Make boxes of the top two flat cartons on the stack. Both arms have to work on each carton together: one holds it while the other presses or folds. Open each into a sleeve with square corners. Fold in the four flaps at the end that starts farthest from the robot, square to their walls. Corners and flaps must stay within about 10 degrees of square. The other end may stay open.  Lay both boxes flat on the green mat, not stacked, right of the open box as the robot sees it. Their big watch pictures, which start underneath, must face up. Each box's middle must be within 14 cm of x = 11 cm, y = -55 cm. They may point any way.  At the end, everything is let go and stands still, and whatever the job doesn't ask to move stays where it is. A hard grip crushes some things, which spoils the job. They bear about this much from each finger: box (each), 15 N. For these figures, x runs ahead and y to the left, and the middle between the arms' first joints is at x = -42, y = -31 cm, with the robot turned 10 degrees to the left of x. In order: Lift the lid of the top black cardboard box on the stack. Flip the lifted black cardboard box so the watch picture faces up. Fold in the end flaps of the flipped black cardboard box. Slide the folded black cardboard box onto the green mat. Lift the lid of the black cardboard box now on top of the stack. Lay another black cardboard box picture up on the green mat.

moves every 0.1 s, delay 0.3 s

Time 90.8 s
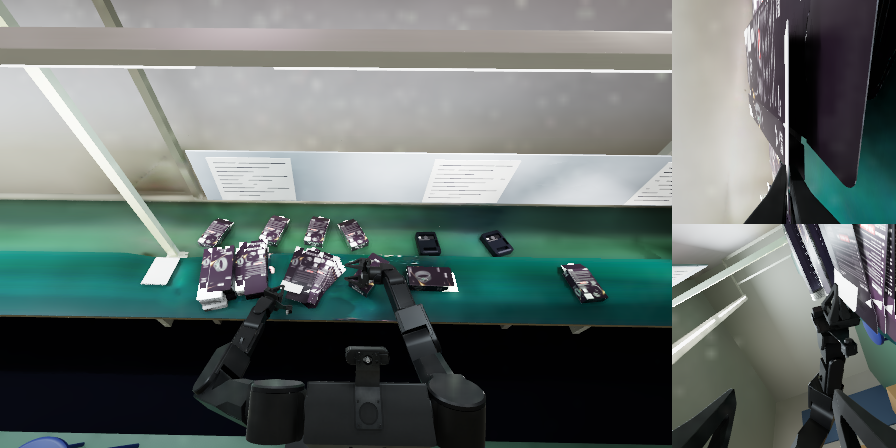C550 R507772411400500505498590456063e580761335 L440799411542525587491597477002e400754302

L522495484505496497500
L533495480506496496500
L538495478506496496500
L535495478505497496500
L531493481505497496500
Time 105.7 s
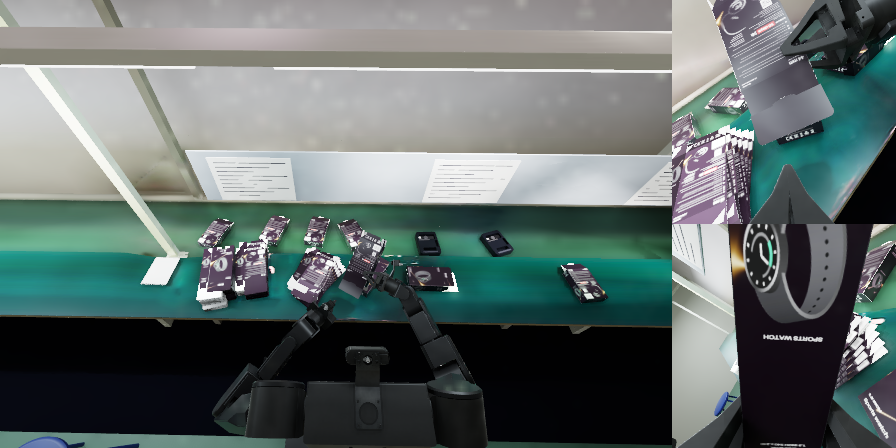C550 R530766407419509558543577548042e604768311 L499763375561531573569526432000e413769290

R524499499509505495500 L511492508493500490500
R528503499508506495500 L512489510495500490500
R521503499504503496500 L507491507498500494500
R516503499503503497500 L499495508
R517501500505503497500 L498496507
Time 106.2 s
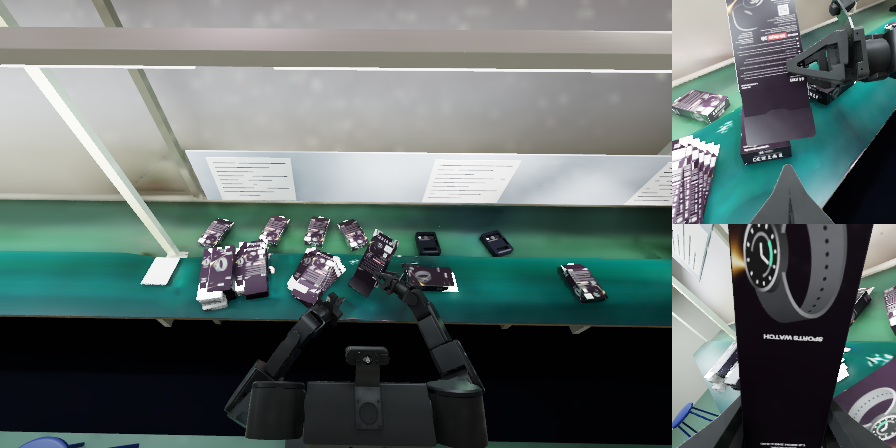C550 R540765407425504566553563556042e610767306 L508759375568528567569503428000e420772293

R519503499503503497500 L499496507
R519504501502504497500 L499496506
R517504500503503497500 L499496507
R516503499503503497500 L499497505
R518505500502504497500 L499499503
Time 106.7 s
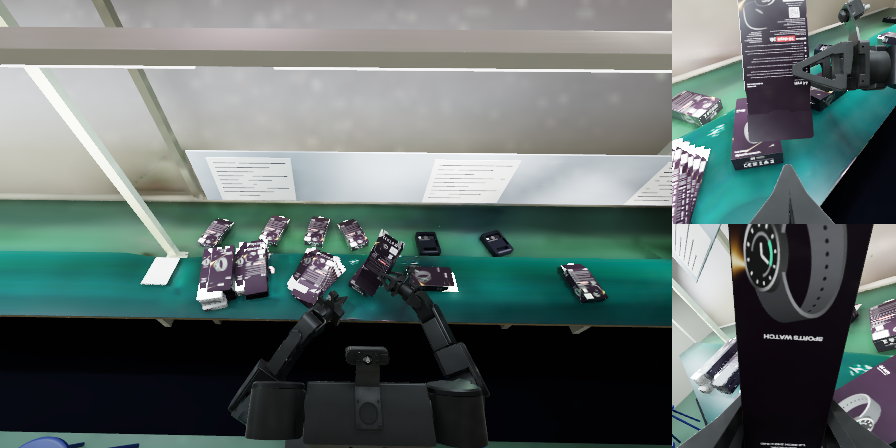C550 R545765406427502568557557559042e612767304 L509758376569527567569500428000e422773294

R516504500501503497500
R511503500515501484500
R509502500529501471500
R511502502529501469500e512490502
R509499502530501468500e511490503
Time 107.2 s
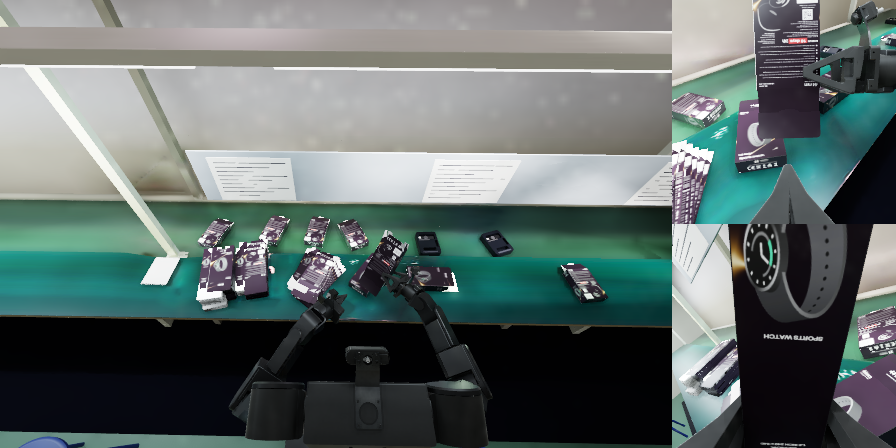C550 R548765406430500571561552560042e614766302 L508757377569526568570501428000e422773295

R507496502531501469500
R505494500532500468500
R504493499532499469500
R502495498531499469500
R503498499531499468500
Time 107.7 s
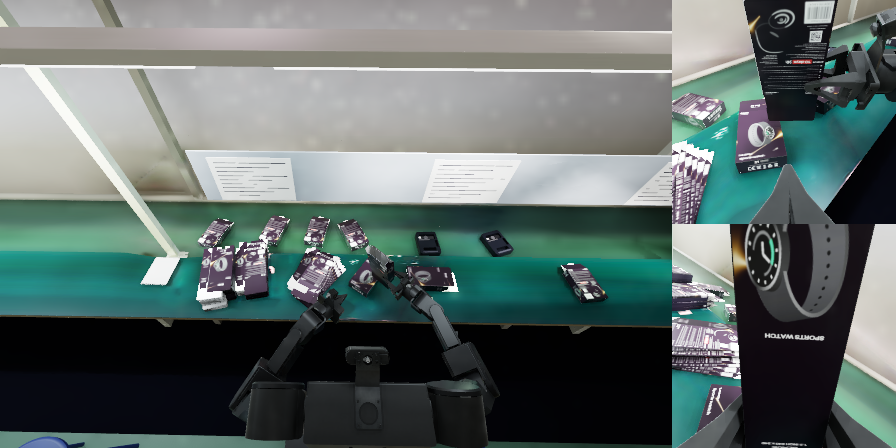C550 R550767406431501573569471566042e618763303 L508757377569526568570501429000e423773295

R503498498531499468500
R504498499531500468500
R504499499530500468500
R505500500516500483500
R507501502502501496500
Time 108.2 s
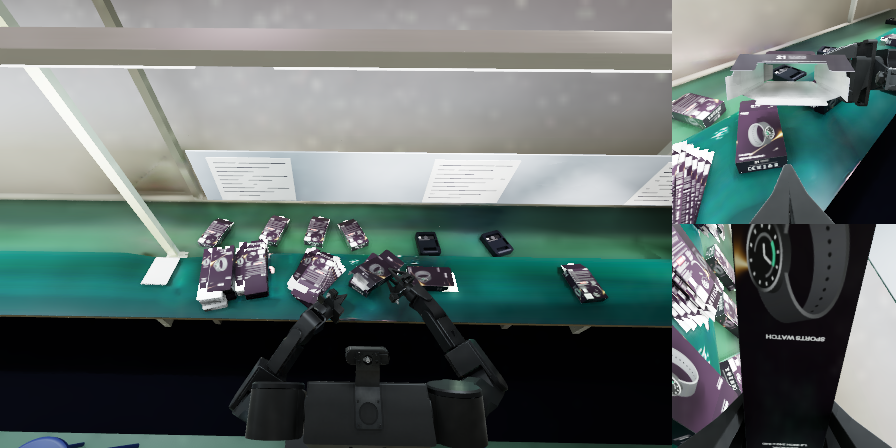C550 R550765406431499573522405520042e623758305 L508757377569526568570501429000e423773295

R509502502
R508501502
R509502502
R509502502
R506501502
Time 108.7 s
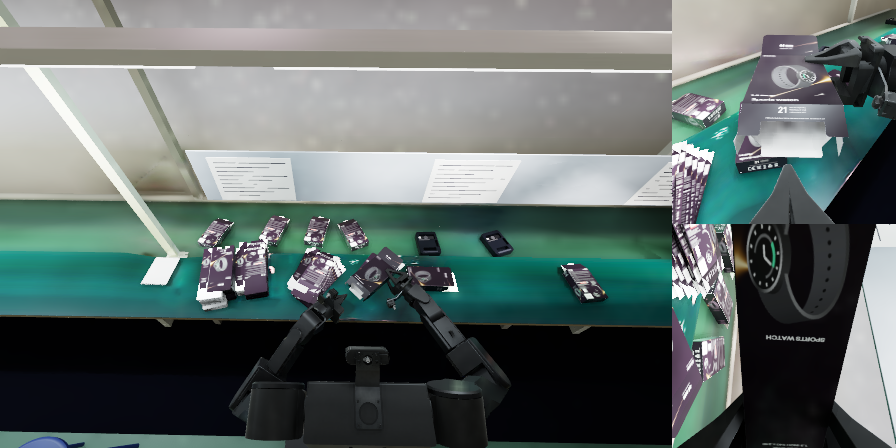C550 R549764406430499572501400500042e624756307 L508757377569526568570501429000e423773295

R503500501
R502500501
hold
hold
L505496513499501501500
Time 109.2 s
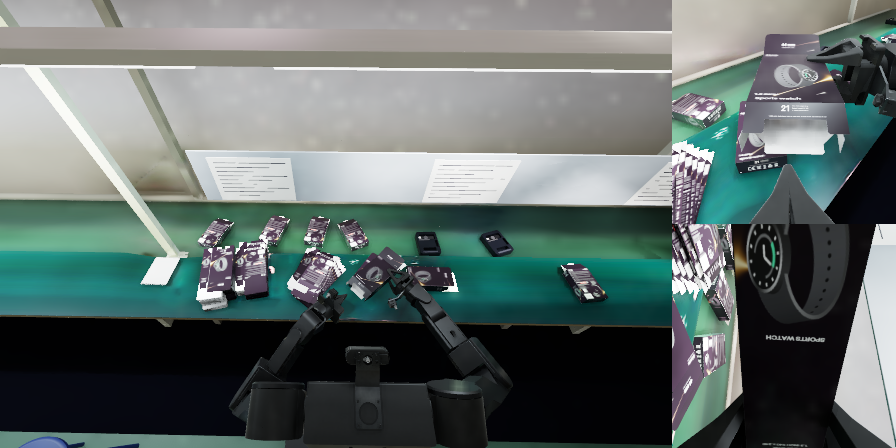C550 R550764406431500572500400500042e625755307 L508757377569526568570501429000e423773295

L509492527498501502500
L508491523
L509495520499501501500
L511499523497501502500
L509498519
L508506508
L507524501
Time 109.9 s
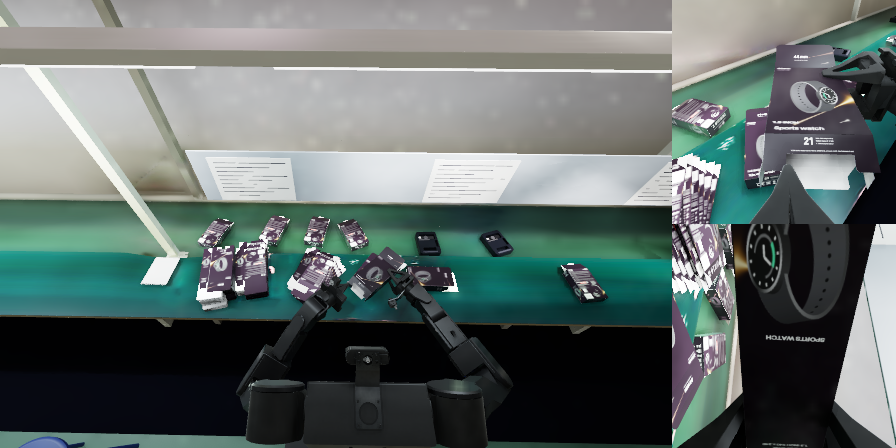C550 R550765406431500572500400500042e625755306 L511753388568529567570500429000e427772306

L509536501496501501500
L510538500496501502500
L510532499497501502500
L509526499497501501500
L508520498
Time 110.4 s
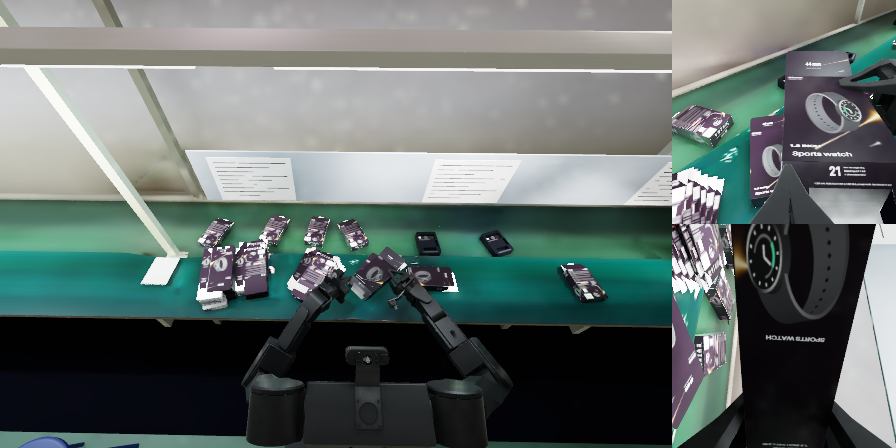C550 R551765406431500572500400500042e625755306 L514756395568527568570501429000e430771311

L507518497
L495512486
L484508475
L474505480
L467499493
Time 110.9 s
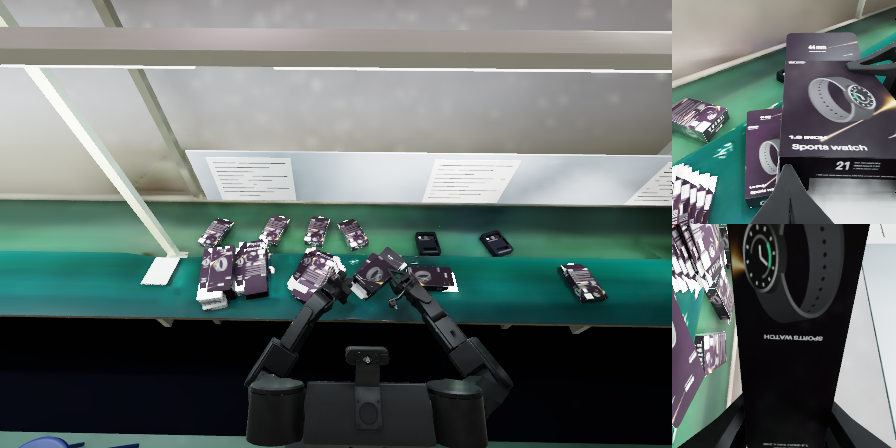C550 R551765406431500572500400500042e625755306 L516762397569528567570500429000e431772311

L474498511
L483501520
L496504520
L502506516
L514506497
